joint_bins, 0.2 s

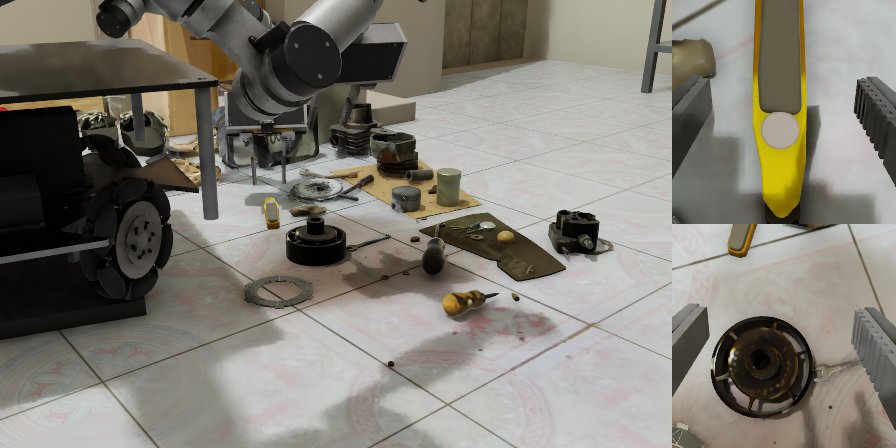R joints 134 -78 -116 -80 58 96 -50, 387 -90 234, 5 57 -82, 100 -9 0, 51. L joints -114 -77 143 -75 -56 70 72, 372 154 69, -16 -48 -86, -95 32 0, 51. Camera -79 -1089 484, 40 84 -36, 90 -43 0

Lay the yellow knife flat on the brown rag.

128 128 128 128 128 128 128 138 129 126 126 131 130 128 130 138
